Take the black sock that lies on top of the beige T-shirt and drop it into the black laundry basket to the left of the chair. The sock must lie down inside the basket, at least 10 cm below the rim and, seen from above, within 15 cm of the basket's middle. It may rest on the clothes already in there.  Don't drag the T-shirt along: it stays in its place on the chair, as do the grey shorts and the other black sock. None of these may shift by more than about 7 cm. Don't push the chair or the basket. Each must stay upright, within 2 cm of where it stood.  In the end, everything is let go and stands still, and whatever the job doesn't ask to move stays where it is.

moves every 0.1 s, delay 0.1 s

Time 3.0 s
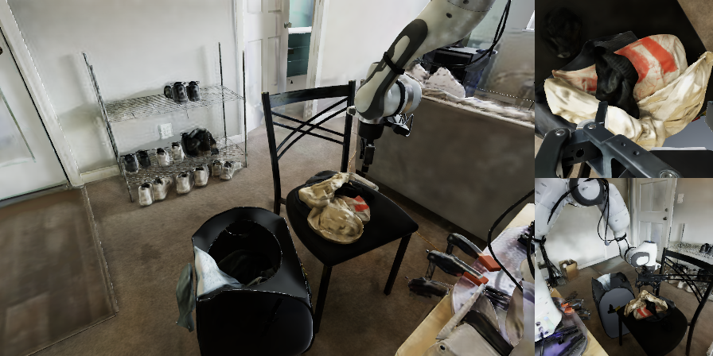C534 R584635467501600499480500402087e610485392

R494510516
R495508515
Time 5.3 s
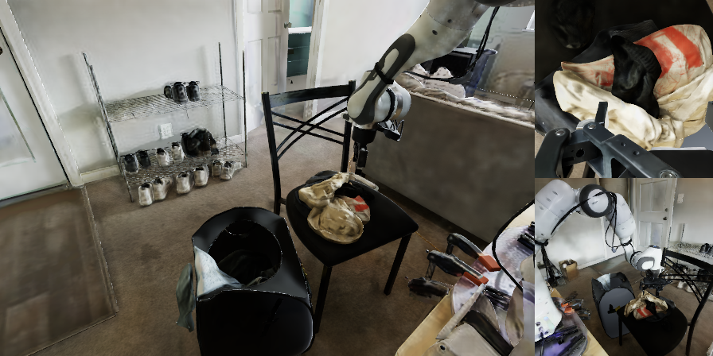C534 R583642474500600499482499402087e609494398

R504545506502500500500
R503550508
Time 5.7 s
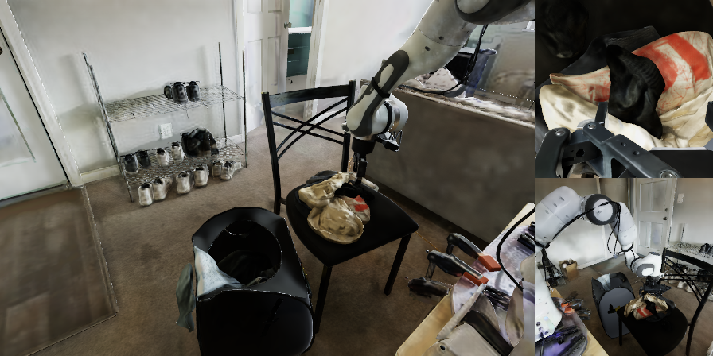C534 R584655473501600497481497402087e608503402

R498542510504499501500
R498533511504499501500
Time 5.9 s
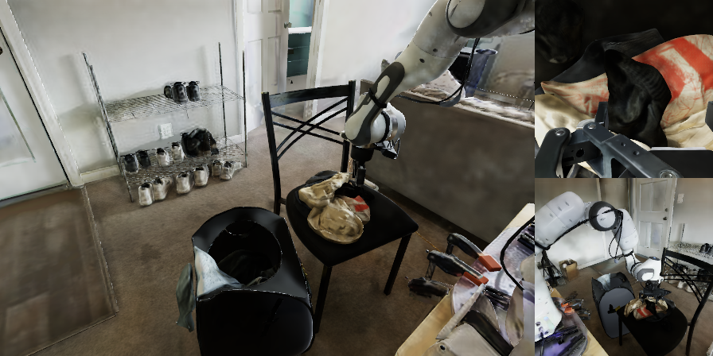C534 R584662473501600497482497402087e608508403

R498527510504499501500
R498519509503499501500
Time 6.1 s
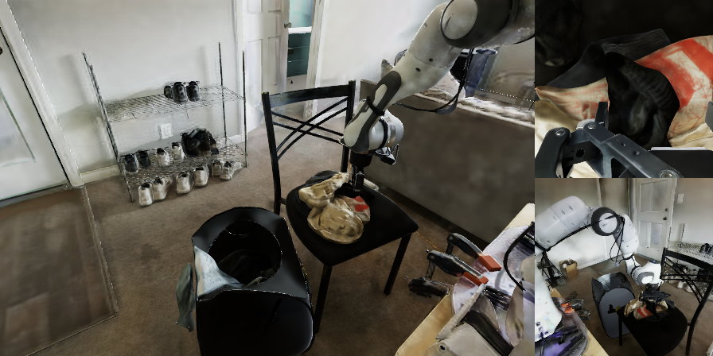C534 R584666473501600497482498402087e608512404

R498513509503499501500
R498507508503499501460
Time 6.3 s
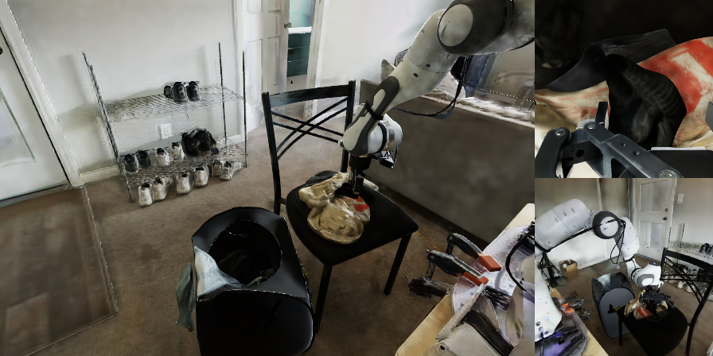C534 R584668473501600497482497402087e607514405

R498504507503500501460
R498502506503500501460
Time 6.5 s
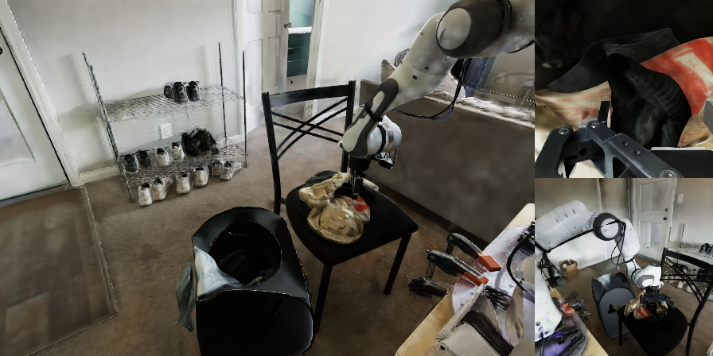C534 R584669474501600497482498402074e607515405

R499501505503500501460
R499502504503500500460
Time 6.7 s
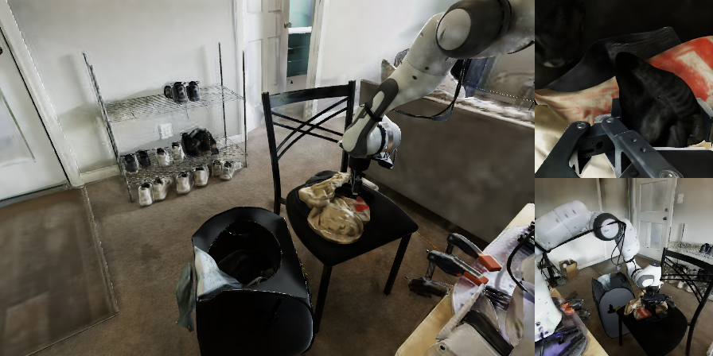C534 R584669474501600498482498402063e608515405

R500502503503499500460
R500502503503499500460
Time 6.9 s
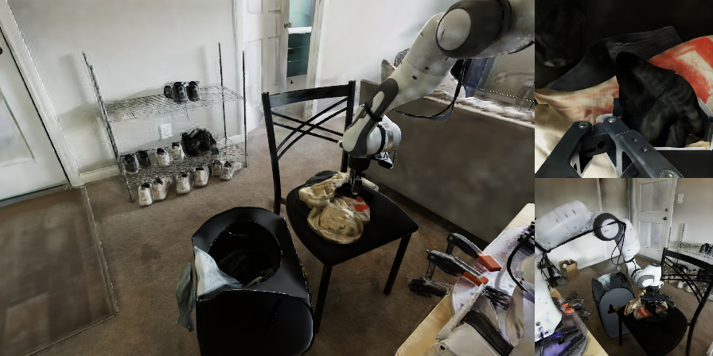C534 R584669475500600499482499402063e608516405

R500501502502499500460
hold
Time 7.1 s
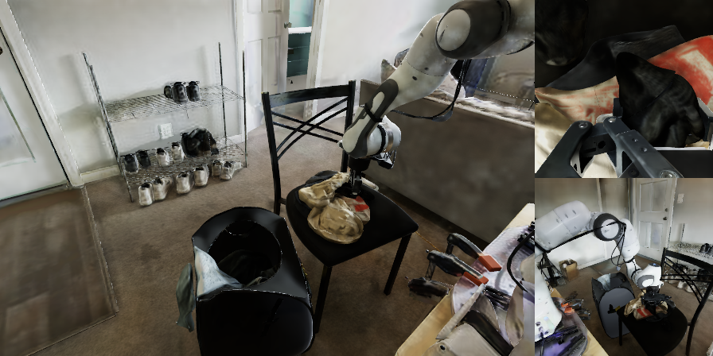C534 R584669475500600499483499402063e608516405

hold
hold
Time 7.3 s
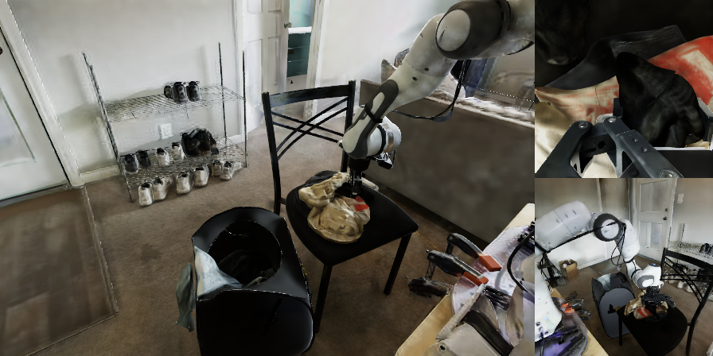C534 R584669475501600500483500401063e608516405

hold
R500496499
